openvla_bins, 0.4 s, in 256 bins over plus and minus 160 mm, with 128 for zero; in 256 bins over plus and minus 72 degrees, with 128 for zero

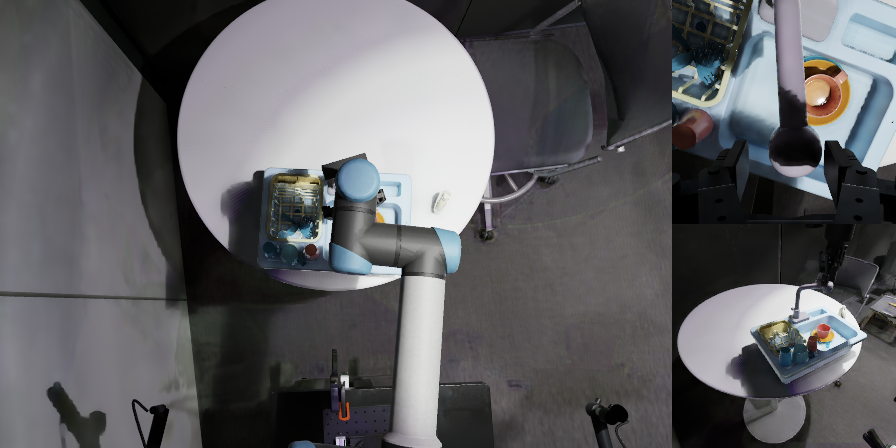R 37 -29 1184, 0 16 99, 96 -29 5, 43. Camera 1475, 0 -15 -99

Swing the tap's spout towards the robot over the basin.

128 128 128 128 128 128 130
